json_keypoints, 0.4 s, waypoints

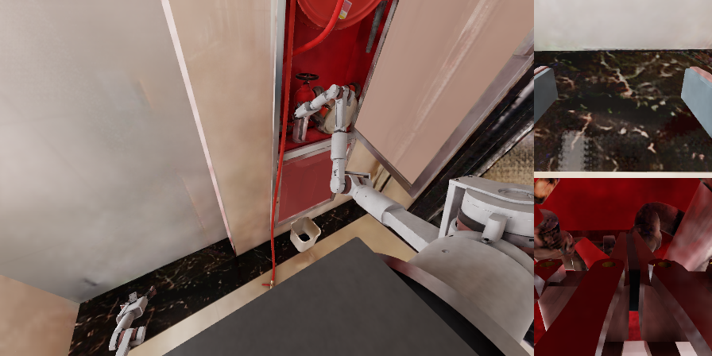R 844 -579 1058, 77 -2 -64, -2 -100 0, 0. L 641 405 416, 73 2 -68, 0 -100 -2, 78. Base. Head -29 41. Camera 102 -27 1438, 66 -35 -66, -47 -88 0
{"right": {"points": [751.0, -576.9, 1134.7, 843.8, -569.1, 1058.3, 843.3, -589.1, 1058.3]}, "left": {"points": [552.9, 403.0, 497.4, 641.3, 355.9, 415.0, 640.9, 454.0, 417.0]}, "base": [0.0, 0.0, 0.000], "head": [-0.498, 0.720]}

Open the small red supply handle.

{"right": {"points": [735.4, -576.1, 1132.5, 827.0, -558.8, 1056.2, 828.5, -579.0, 1056.2]}, "left": {"points": [553.0, 402.7, 497.8, 641.3, 355.6, 415.3, 641.0, 453.8, 417.5]}, "base": [-0.1, 0.0, 0.000], "head": [-0.493, 0.722]}
